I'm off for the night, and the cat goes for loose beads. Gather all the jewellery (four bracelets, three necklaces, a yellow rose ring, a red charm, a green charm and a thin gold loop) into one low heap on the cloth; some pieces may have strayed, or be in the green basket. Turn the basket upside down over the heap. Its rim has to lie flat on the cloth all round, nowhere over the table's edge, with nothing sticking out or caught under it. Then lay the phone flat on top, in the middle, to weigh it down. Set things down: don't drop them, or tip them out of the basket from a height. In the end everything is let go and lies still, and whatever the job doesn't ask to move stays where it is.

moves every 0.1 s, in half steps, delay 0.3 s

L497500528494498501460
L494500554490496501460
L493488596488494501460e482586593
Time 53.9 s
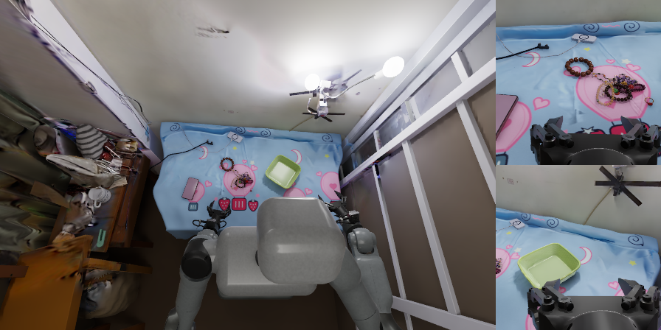C569 R598793326480558579597498526090e609726177 L460832322513561578599499485090e437756183

L492492612482494502475e416584640
L490486630482496502487
L490490630479496504495
L485502631473496507500e317458786
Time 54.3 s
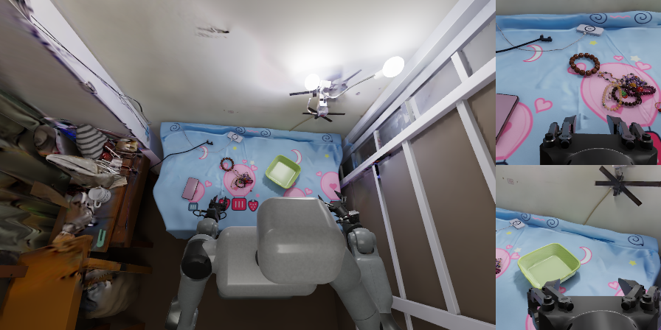C569 R598793326480558579597498526090e609726177 L458833333509569572599498489045e432765196

L474500646469494511500e371442792
L461498655468492513500e421426775
L456492658473492511500e463416745
L462512645477492510500e498424699
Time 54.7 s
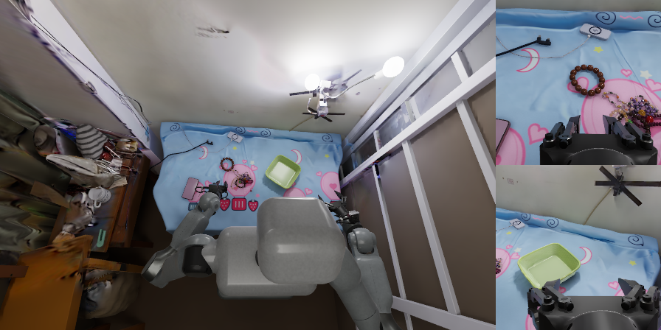C569 R598793326480558579597498526090e609726177 L459832355509578562600494493036e403768237

L466536625479492510500
L482570568485494506500
L484580536
L490578503e510494521
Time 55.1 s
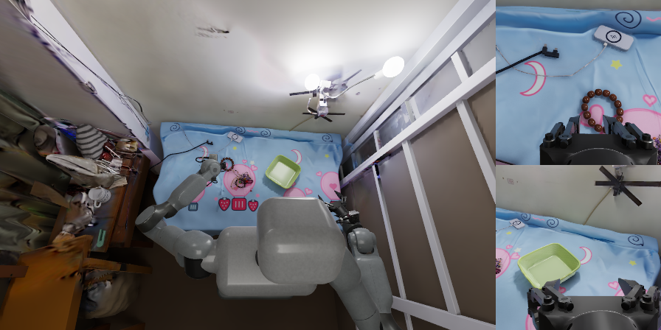C569 R598793326480558579597498526090e609726177 L455833383503589546600498498036e396755280

L496562496e504486521
L494526501
L496510502
L504498504
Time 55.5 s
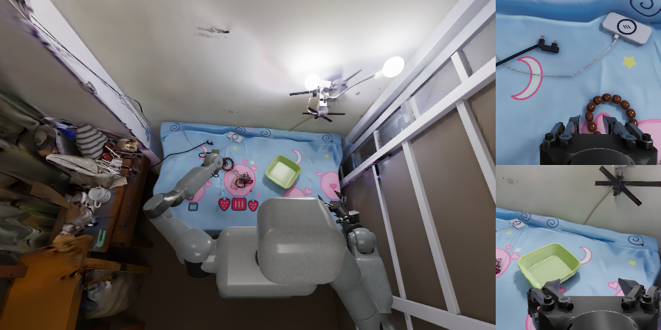C569 R598793326480558579597498526090e609726177 L453847389500591542600500501036e401753291

L504500502
hold
hold
L503516506502502498500
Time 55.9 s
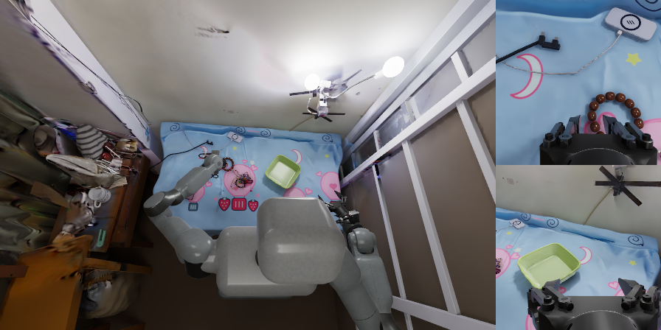C569 R598793326480558579597498526090e609726177 L453849390499591542600500501036e402753293

L503534510
L498540504
L498534498e504490517
L496524498e500482520
L496514502
L496508502
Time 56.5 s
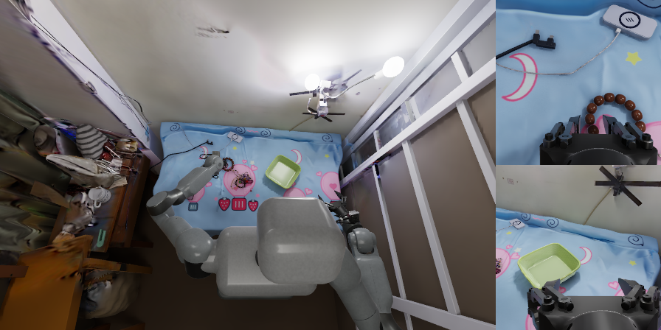C569 R598793326480558579597498526090e609726177 L453855391501590543600499500036e403753294

hold
hold
hold
L500500500500500500464
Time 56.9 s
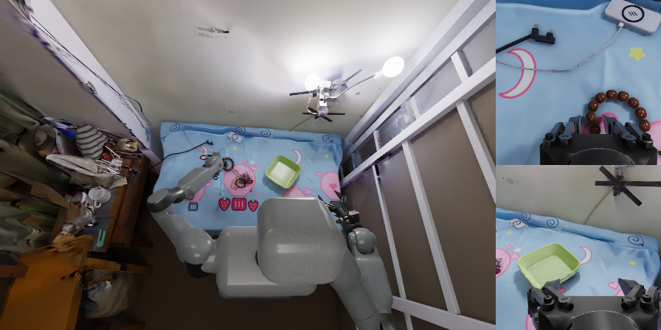C569 R598793326480558579597498526090e609726177 L453858391500590543600500500036e404752296

L500500498500500500464
L500500500500500500475
L500500500500500500487e497490506
L500500498500500500487e497490506
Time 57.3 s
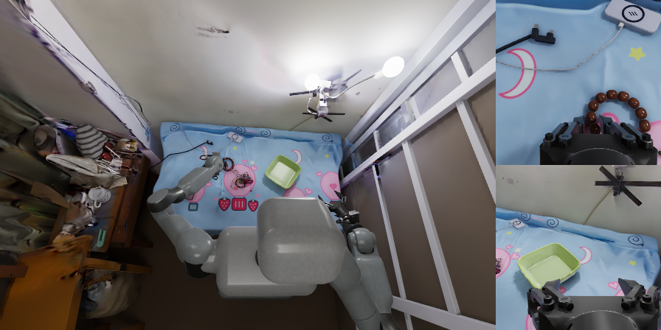C569 R598793326480558579597498526090e609726177 L453858391500590543600500500019e404752296

L498500500500500500487
hold
hold
hold
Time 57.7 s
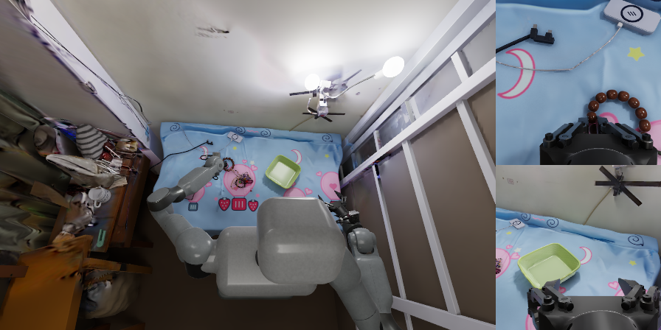C569 R598793326480558579597498526090e609726177 L453858391501590543600500500013e404751297

hold
L500470500
L500442500
L522412486
L546400469504500498490
L581426439e481480494
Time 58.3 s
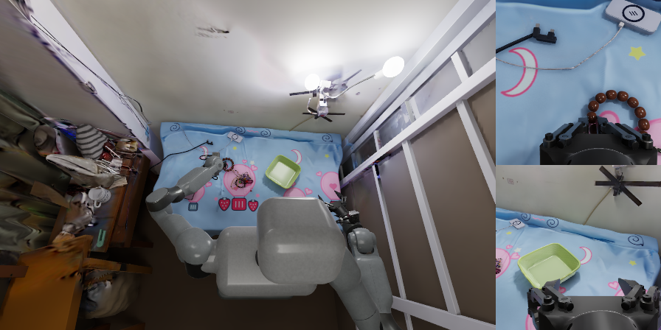C569 R598793326480558579597498526090e609726177 L452855390500591542600500500013e402749296

L602456419e496496500
L610480401
L610488401
L585526419
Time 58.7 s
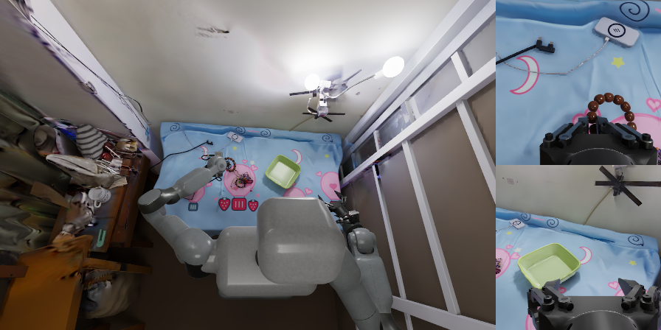C569 R598793326480558579597498526090e609726177 L461839383499590544600500502013e398746294

L557564438500502498490
L516576466
L500570486
L488548503e509522487
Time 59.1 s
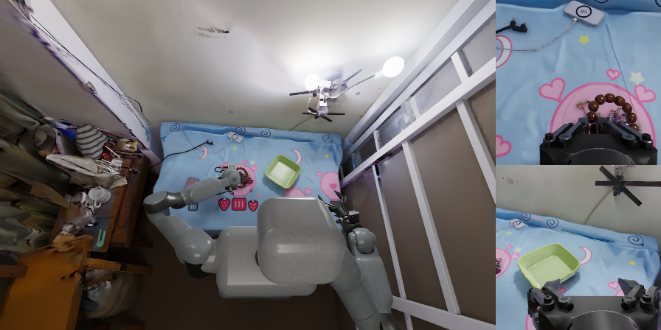C569 R598793326480558579597498526090e609726177 L478841367500589545600499501013e401750294

L492538499e509520487
L500518498
L502506500
L504500500
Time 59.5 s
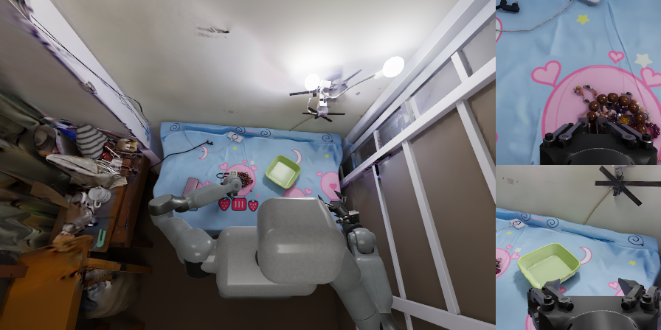C569 R598793326480558579597498526090e609726177 L478853364500590545600500501013e403755292

hold
hold
hold
hold
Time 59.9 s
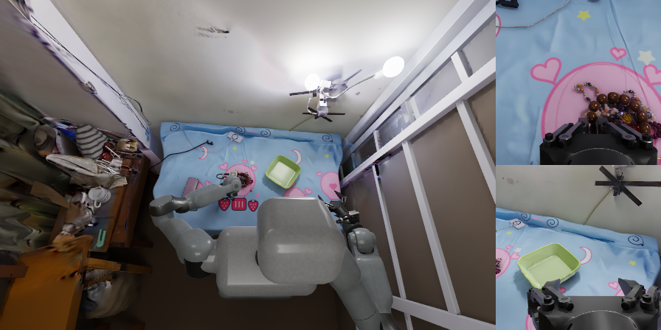C569 R598793326480558579597498526090e609726177 L478854364500590544600499501013e404756291

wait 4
L500500500500500500523
L500498500500500500523
L500498500500500500520
L500496500500500500506
L500470500496500502500
L500444500492500501500
L519414496488500499500
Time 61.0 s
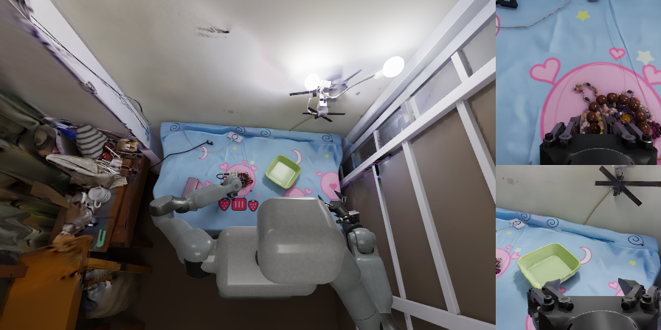C569 R598793326480558579597498526090e609726177 L478854364500590544600499501034e404756291

L532402481484500500500
L570420464484502498500
L596446448484502498500
L600492437482502498500
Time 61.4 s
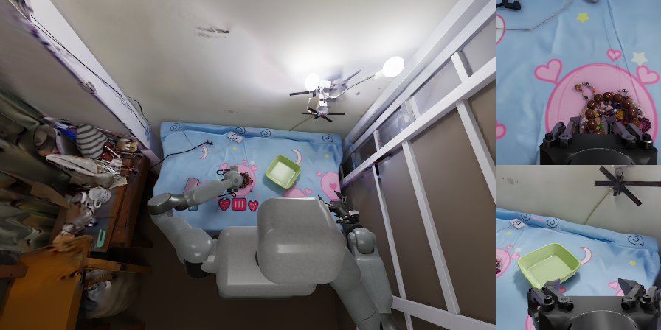C569 R598793326480558579597498526090e609726177 L480843361499593536600501502035e404754294

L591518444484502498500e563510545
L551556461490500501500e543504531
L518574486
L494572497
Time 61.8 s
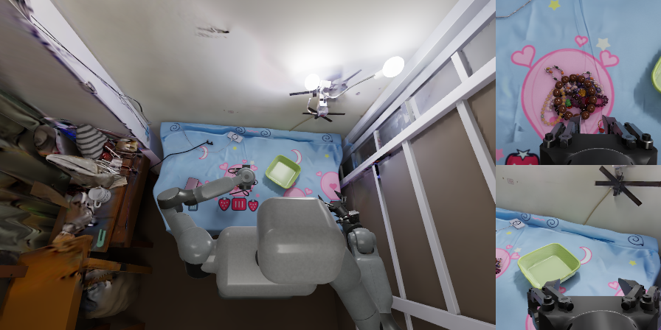C569 R598793326480558579597498526090e609726177 L498836350501597524600499500035e413756300

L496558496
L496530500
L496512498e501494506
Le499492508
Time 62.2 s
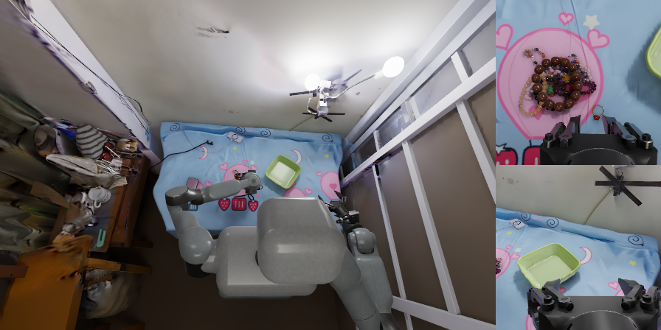C569 R598793326480558579597498526090e609726177 L503848347501598522600499500035e418758303

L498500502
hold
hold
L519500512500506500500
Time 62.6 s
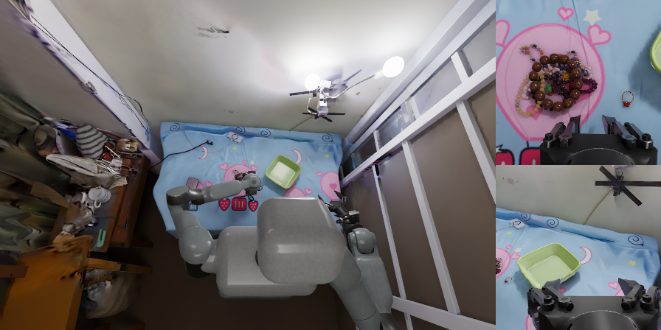C569 R598793326480558579597498526090e609726177 L503851346500598521600500500035e419759303

L542500523498512500500
L561498531498518500500
L561500535500520502500
L549502530500516502500e548478543
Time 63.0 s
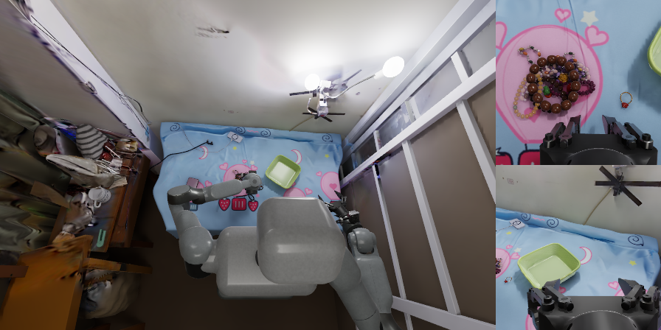C569 R598793326480558579597498526090e609726177 L505851348501598521600500497035e421758305

L540502524500512500500e538472540
L514500518502506502500
L501500506
hold
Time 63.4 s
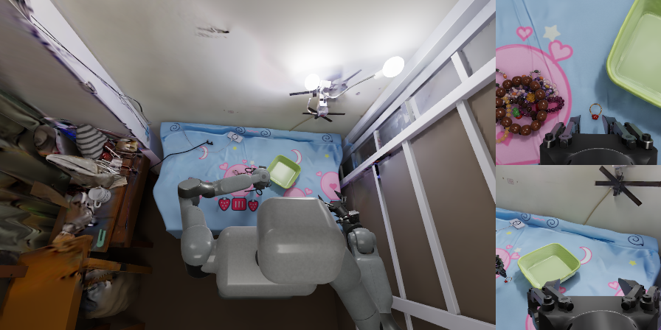C569 R598793326480558579597498526090e609726177 L517851353504598520599499485035e431757312

hold
hold
L502518500
L504536498
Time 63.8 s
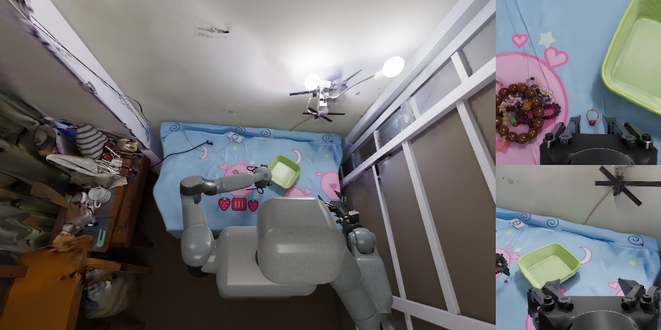C569 R598793326480558579597498526090e609726177 L518851355503598520599500483035e433755314

L503540494
L501534494
L500522498e505494507
L500516498e503492508
L500506502
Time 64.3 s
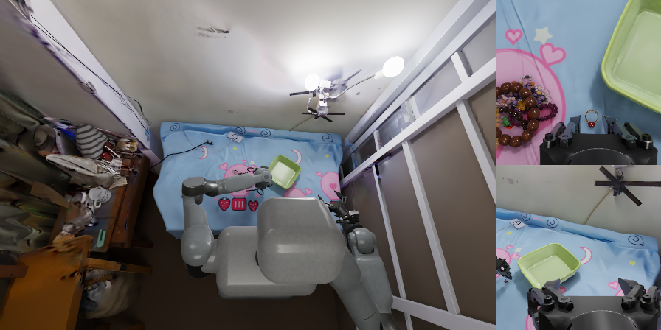C569 R598793326480558579597498526090e609726177 L519856354503598520599500483035e435756314

L498506500
L498506498
L496506498
L496506498
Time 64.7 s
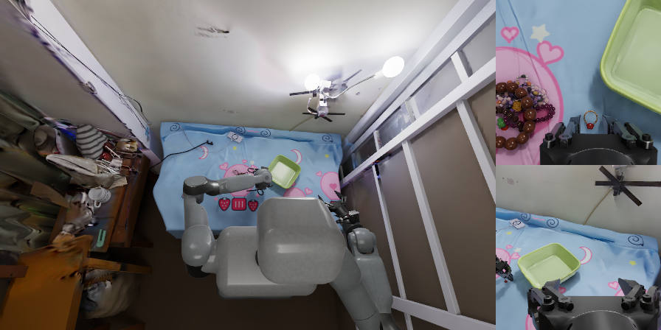C569 R598793326480558579597498526090e609726177 L520858355503598520599500483035e436756315

L496506498
L496506498
L496506498
L496506498500500500478
L496506498500500500478
L494506497500500500484
L496504500500500500495
L496504500500500500495
L496504498
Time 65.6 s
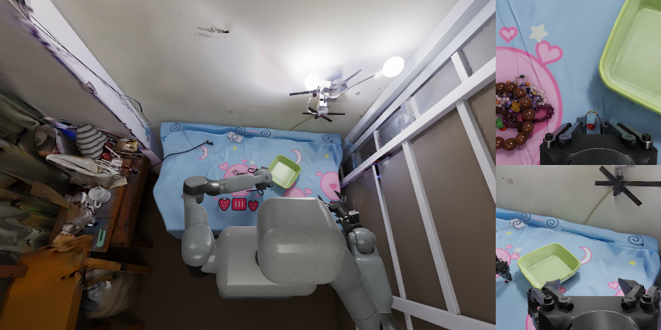C569 R598793326480558579597498526090e609726177 L520858354504598521599500483018e436756315

L496502498500498500506
L496502498
L496504498
L496504498
L496502498
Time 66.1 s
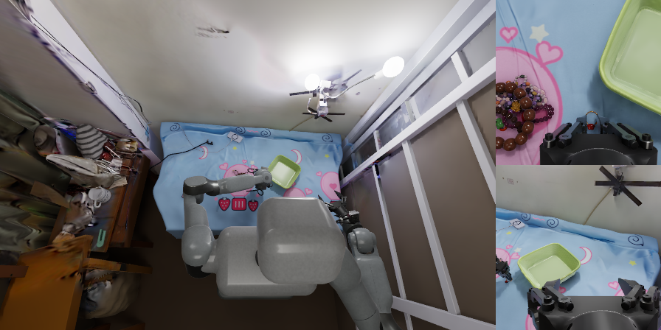C569 R598793326480558579597498526090e609726177 L520858355504598521599499483018e436756315

L496502498
L496472498502502500500
L496442498
L489404507506506497500
L476384513511508495500
L429424524510508497500
L398468529509510495500
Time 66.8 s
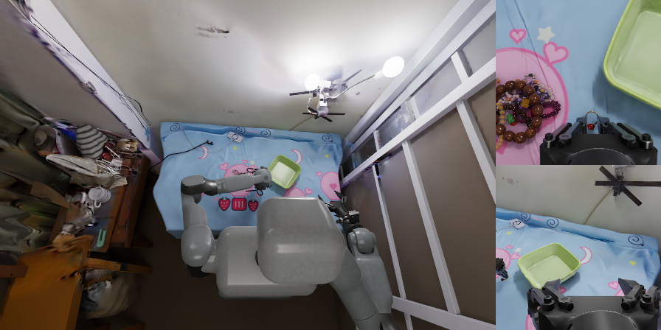C569 R598793326480558579597498526090e609726177 L518852354503598522598501483018e432753315

L380510529506506499500
L393524524506506499500
L434540513504506498500e460476481
L455552505e485488494
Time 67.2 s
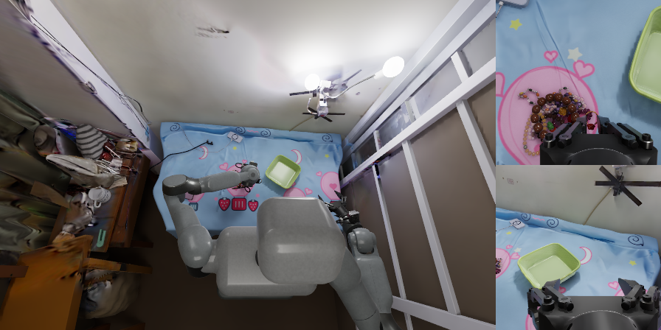C569 R598793326480558579597498526090e609726177 L501841359506596528597500478018e416745312

L486542502
L496532504
L506516499
L506506499e503494506
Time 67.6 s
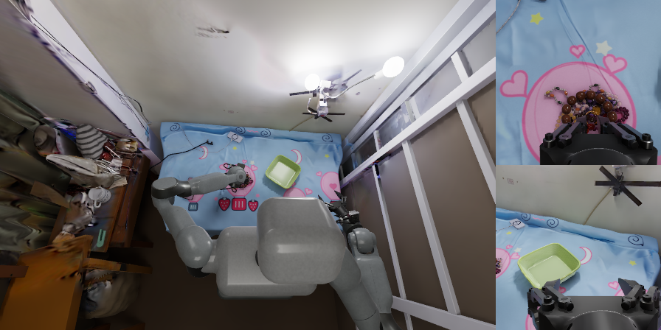C569 R598793326480558579597498526090e609726177 L488849362507595530597500475018e408742308

L506498503e501492506
L506496503
L506496503
L506496503
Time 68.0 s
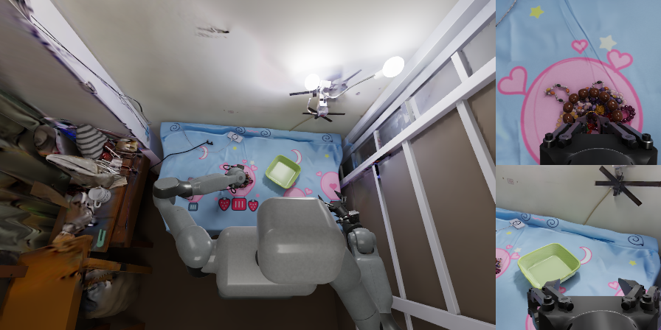C569 R598793326480558579597498526090e609726177 L488852362507595530597501475018e409742308

L506496503
L504496502
hold
hold
hold
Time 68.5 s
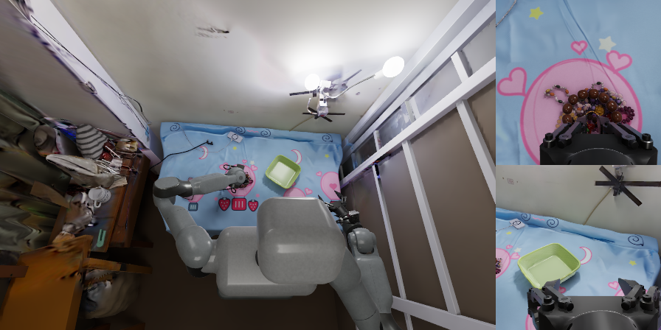C569 R598793326480558579597498526090e609726177 L488852362507595530597500475018e409742309

hold
R488520517487512509460 L500500498500500500517
R476540534472526515460 L500500498500500500517
R447550565461536524460e602598630 L500498500500500500513
R434558585454544531478e652584706 L498498500e501484510
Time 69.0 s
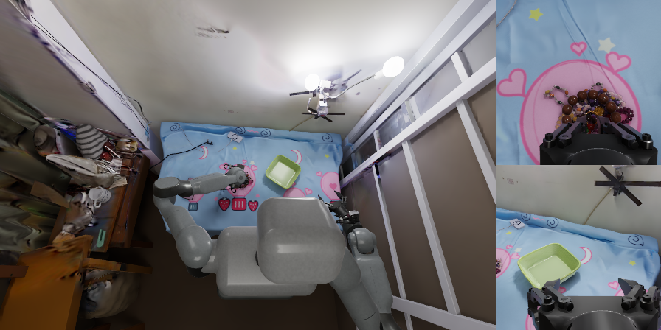C569 R598794326482560578597500523085e611728179 L488852362508595530597500475019e409742309

R424584590452548531489e630598742 L498470502511502493500e474472495
R421606594452556531500e580622758 L500444502520508486500
R416620601467562525500e507646726 L483418486531512473500
R414624605484564518500e420670676 L474400479542516466500
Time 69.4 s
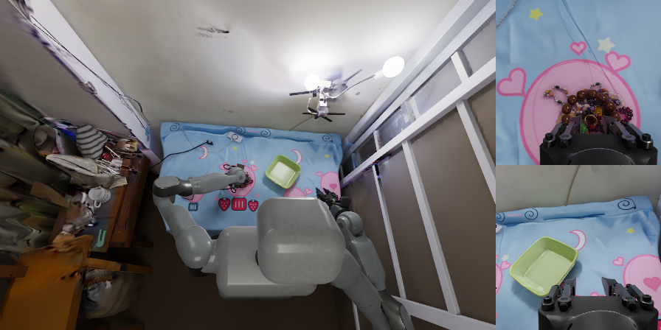C569 R592804336489574567598519495040e622744197 L489851363509595531597500475033e407740308

R411612591496550516500e373654609 L439414451542516466500
R408594568502530516500 L429430434542518464500
R452570537501516508500 L401448427540514466500e418440336
R466562516e420544497 L399454428538514468500e445444357
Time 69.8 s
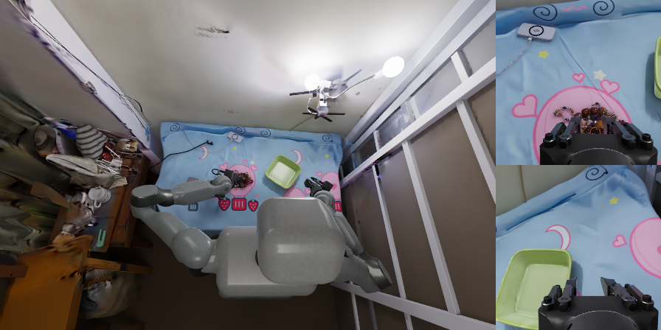C569 R583825353504582557584528454038e622767228 L484833363530579554593490464033e390731293

R485532508e427534484 L395456434540512470500
R488516499 L390458440540512470500
R496502500 L390464438538514470500
Re467510488 L389466445531514477500
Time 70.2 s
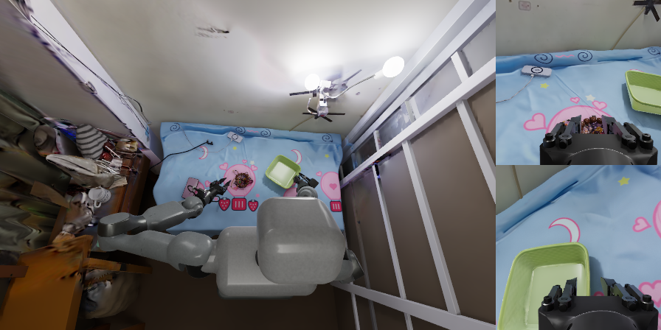C569 R574838360506582557579531447038e605781234 L467818351554548569583481448033e375719265

Re463512486 L427488466521504488500
R496504498 L435472473528504483500e522586354
L422460459537508474500e549628310
L393460450537504474500e555626309
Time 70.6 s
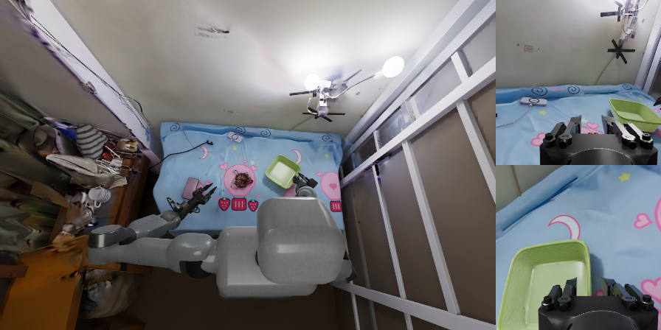C569 R573839360506582557578532447038e598783232 L450810340568520571574479436033e373716254

L351464443537498478500e563614310
L339480444527490489500e554576339
Re485504494 L356494452516486498500e539540380
Re487504494 L405504467508488503500e522512432
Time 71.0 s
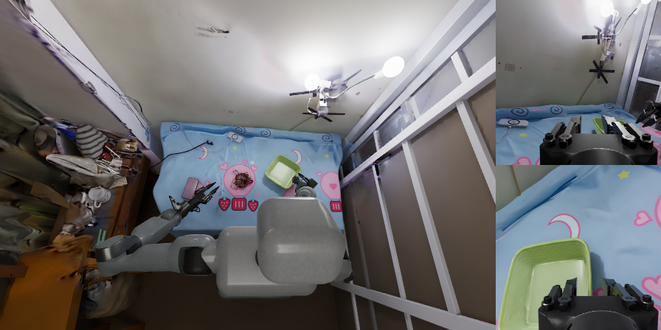C569 R572839360505582557578532446038e596784231 L455805339576502565564479426033e376728243

L467502492
hold
hold
hold
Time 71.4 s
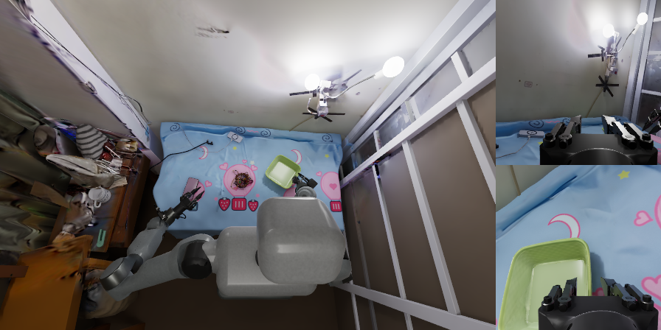C569 R572839360505582557578532446038e594784231 L436803333572493569567484428033e381737225

hold
hold
hold
hold
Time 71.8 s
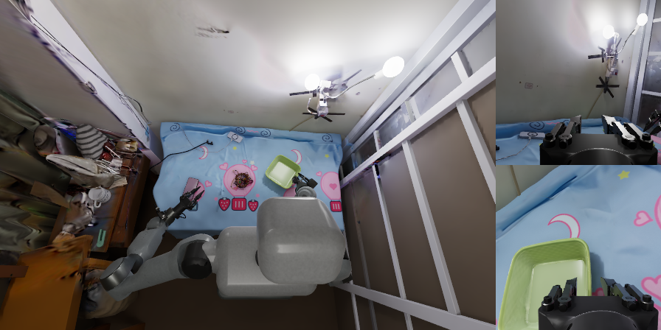C569 R573839360506582557578532446038e594785231 L436803333572493569567484428033e382737225

R493528507
R486556515
R483562512
R485550512500498500500
R491524509e477508504
R496508502e478506498
hold
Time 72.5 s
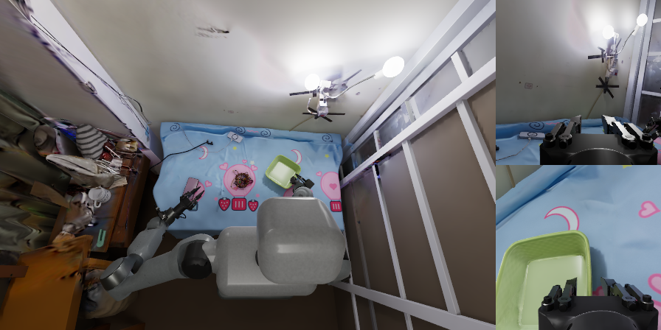C569 R571848363506582557578532446038e593785232 L436803333572493569567484428033e382737225

hold
hold
hold
R500500502500500500462
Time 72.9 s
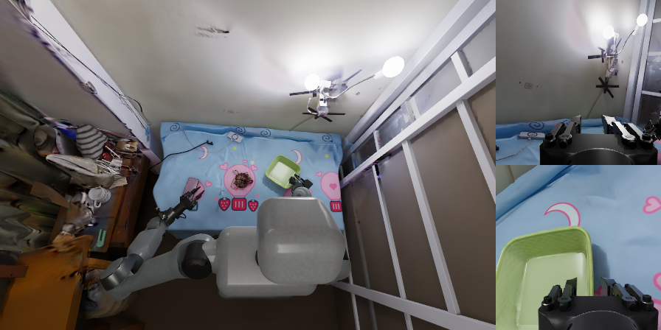C569 R570850363505582557578532447038e590786232 L436803333572493569567484428033e382737225

R500500502500500500462
R500500502500500500474
R500500500500500500494
R500500500500500500494
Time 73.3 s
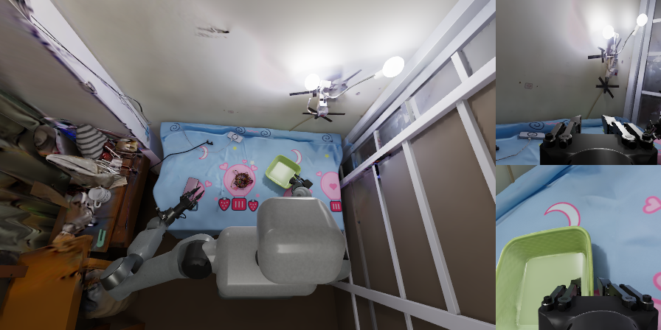C569 R570850363505582557578532447017e590786232 L436803333572493569567484428033e382737225

R500500500500500500494
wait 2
L511502493498502500500e503504494
L542506481498504496500e516520480
L583508463497506490500e535540458
L614504448498508486500e555556436
L629494444499508488500e575562420
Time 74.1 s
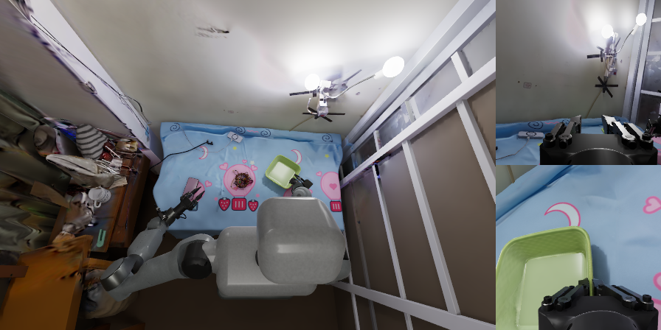C569 R570850363505582557578532447007e590786232 L438803332573493568566484427033e383738223

L631484448501506490500e593562410
L623474457503502494500e609554407
L606472467504498500500e617544408
L585472479504492504500e620530417
